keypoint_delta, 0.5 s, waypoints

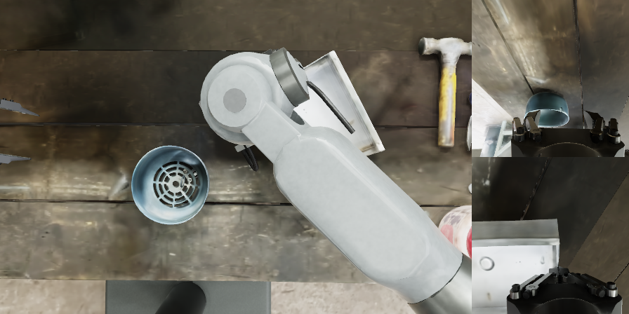R 63 707 168, 22 93 28, -47 -15 87, 2. L -355 650 62, 72 69 -13, 18 0 98, 71. Camera 804, -4 100 4, 100 4 0

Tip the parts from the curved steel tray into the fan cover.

R502564524517497472523504465 L500500500499500496501500505
